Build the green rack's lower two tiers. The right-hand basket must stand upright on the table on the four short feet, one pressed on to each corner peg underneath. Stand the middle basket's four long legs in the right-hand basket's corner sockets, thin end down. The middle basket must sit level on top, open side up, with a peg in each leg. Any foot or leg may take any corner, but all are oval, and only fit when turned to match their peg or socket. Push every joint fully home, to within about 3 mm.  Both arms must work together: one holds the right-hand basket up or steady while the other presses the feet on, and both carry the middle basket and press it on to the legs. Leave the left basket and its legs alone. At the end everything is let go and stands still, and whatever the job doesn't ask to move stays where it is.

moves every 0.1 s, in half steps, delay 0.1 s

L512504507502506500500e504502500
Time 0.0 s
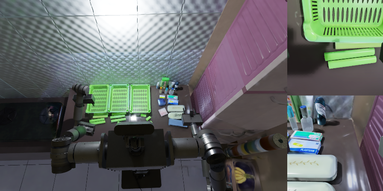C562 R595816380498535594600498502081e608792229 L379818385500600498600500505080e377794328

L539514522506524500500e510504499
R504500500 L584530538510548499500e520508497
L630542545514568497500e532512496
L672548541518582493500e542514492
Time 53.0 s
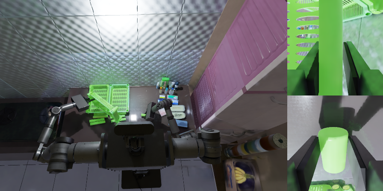C562 R501848375459591505485499401024e571807309 L391810399573541555436512576015e325782278

R498408504e496484546
R500444508
R498482508
hold
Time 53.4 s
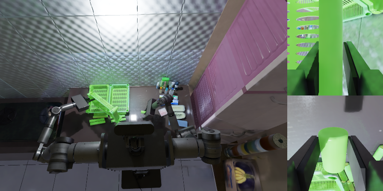C562 R501833376459591506485500401024e570805316 L391810399573541555436512576015e325783279

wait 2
L523488511508504502490e505504514
L584456536530516509490e519516551
L655406560557532519490e541526594
L705360562577540522490e556524629
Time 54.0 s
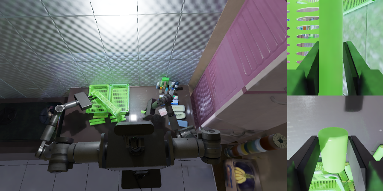C562 R501833377459591506485500401024e570805316 L402804404575537555443495582015e328784285

L716330547583540520490e563512639
L689338521573534516490e558498625
L622384506550522508490e540492584
L548446500520510503490e516494537
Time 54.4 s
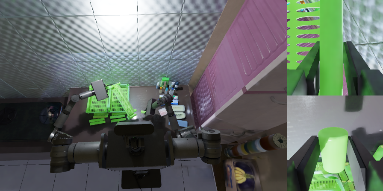C562 R501833377459591506485500401024e570805316 L442773413585519549468444576015e338786309

L512488501
L502500500
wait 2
L518492503514504509490e501492516
L560472507545514530490e509470561
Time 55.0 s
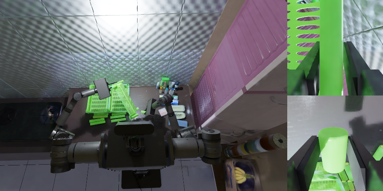C562 R501833377459591506485500401024e570805316 L446769412586518548472437573015e341785316

L602450507576524552490e517440603
L618436506593530563490e522416621
L606438501589530559490e523412609
L568454499560520537490e516436571
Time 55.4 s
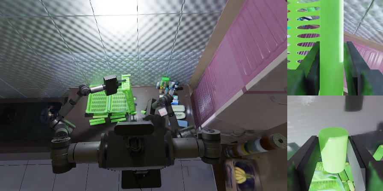C562 R501833377459591506485500401024e570805316 L466761414586526545513405528015e343774332

L528474497523508513490e506470530
L506492498
hold
hold
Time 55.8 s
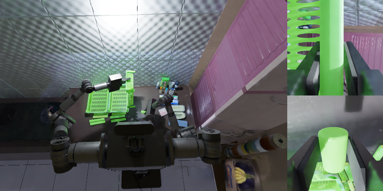C562 R501833377459591506485500401024e570804317 L472756414585527545525404509015e345767340

hold
R497478512506498500500e497496512
R486420539520494501500e490480542
R473350569538490502500e480460579
R466292578554486503500e471440603
R467260566562484503500e468422613
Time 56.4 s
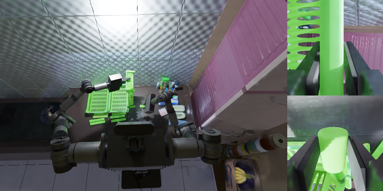C562 R498812386458588521490518402024e567799327 L472756414585527545525404509015e345767340

R470256545564484501500e466410610
R477282521560488501500e469410597
R484330501548490500500e476424571
R492396496530494500500e486450543
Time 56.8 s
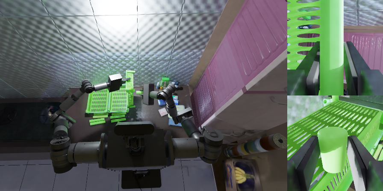C562 R493767393454573551499557418024e561783346 L472756414585527545525404509015e345767340

R496456498512498501500e495478518
R498490500
hold
hold
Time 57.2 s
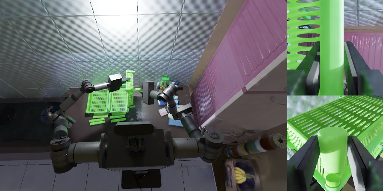C562 R492757392453568557501565424024e559778351 L472756414585527545525404509015e345767340

hold
R488498499e492498500
R466496498e478492497
R460494498502502500500e474490497
R478496497e486494497
R494498498
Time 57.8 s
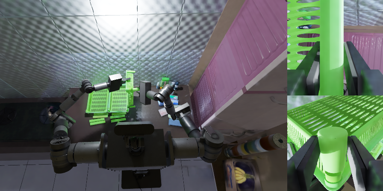C562 R486756392453567557500565424024e556776351 L472756414585527545525404509015e345767340

hold
hold
hold
R496500502500500500477
R492500504500500500477
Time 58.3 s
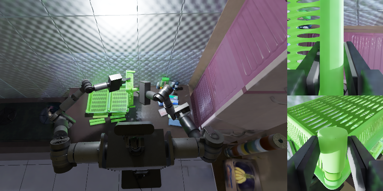C562 R486756392453567558500565424023e555776351 L472756414585527545525404509015e345767340

R492500502500500500478
R494500500500500500478
R492498500500500500478
R490498499
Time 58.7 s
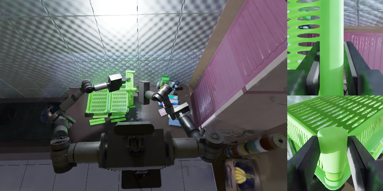C562 R485756392454567558500565424023e555776351 L472756414585527545525404509015e345767340

R492498498
R494500498
R492500500
R492500500e504494506
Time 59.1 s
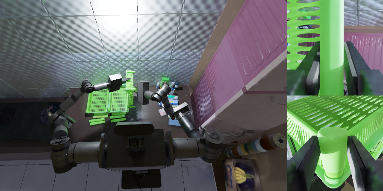C562 R483756392454567558500565424023e554775351 L472756414585527545525404509015e345767340

R494498500e506494508
R494498500
R494500500
R494500500
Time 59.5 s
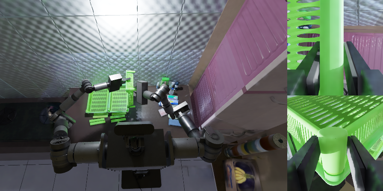C562 R481756392453567558500565424023e554774351 L472756414585527545525404509015e345767340

R494498500
R494498498
R494498500
R494500500
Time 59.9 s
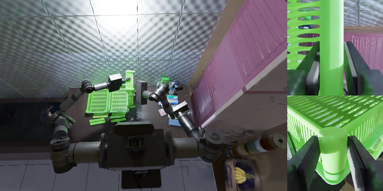C562 R480756392454567558500565424023e553774351 L472756414585527545526404509015e345767340

R494500500
R494500500
R494500498
R494498498
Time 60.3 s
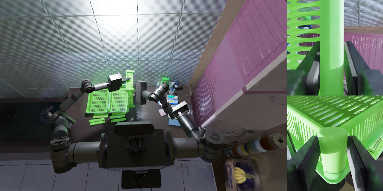C562 R480756392454567558500565424023e553774351 L472756415585527545526404509015e345767340

hold
hold
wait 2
R498500500500498500518
R498500500500498500518
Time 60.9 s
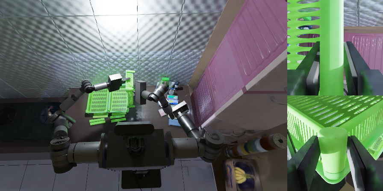C562 R479756392454567558500565424027e552774351 L472756415585527545526404509015e345767340

R500500500500500502510
hold
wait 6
R523486489e502492508
R568460469e509480520
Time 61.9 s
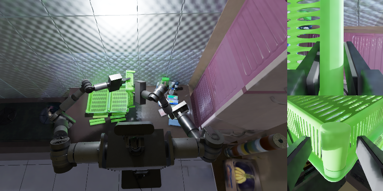C562 R479755391453567557500565424040e552773352 L472756414585527545526404509015e345767340

R576460468500502498500e511478521
R537476488e505486512
R506490498
hold
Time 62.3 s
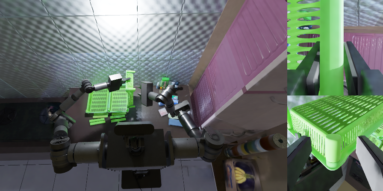C562 R490750386454568557500565424040e554771354 L472756414585527545526404509015e345767340

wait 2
L502506502494498494490e500506496
L508520508473492477490e503520486
L507542518450486457490e505536476
L498566532433476445490e508550464
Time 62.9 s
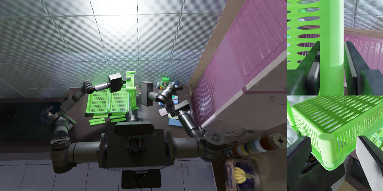C562 R490750386454568557500565424040e554771354 L473757416587521545511403523015e345770338

L482594549419466436490e510556454
L463622562415460434490e511558448
L443646563419456440490e511556446
L433654553428456450490e508548450
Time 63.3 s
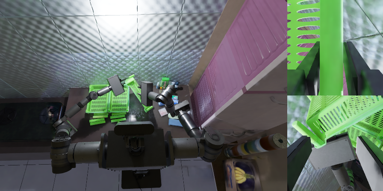C562 R490750386454568557500565424040e554771354 L467776428580509560457440567015e347780329

L440636533444464463490e508536460
L461590516467478478490e503522474
L486538503488492493490e503510488
L498510498e498498500
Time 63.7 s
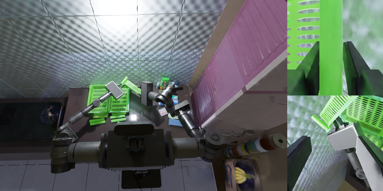C562 R490750386454568557500565424040e554771354 L457800434568515572431478569015e349788321

hold
hold
hold
L506496498498498494490e502500500
L521482489489494477490e512510495
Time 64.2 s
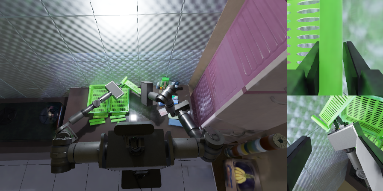C562 R490750386454568557500565424040e554770354 L457800434567514573430480569015e350788321

L535470480480488461490e521520489
L544464470469484444490e541542472
L550472456452482425490e554550465
L546482452444478419490e558550461
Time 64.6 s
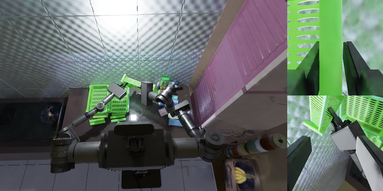C562 R490750386454568557500565424040e554770354 L463793431562505578422518560015e355793318

L543504446434474415490e566552455
L545530434424474414490e573550448
L548552420416476420490e573546444
L555570401412480425490e573542440
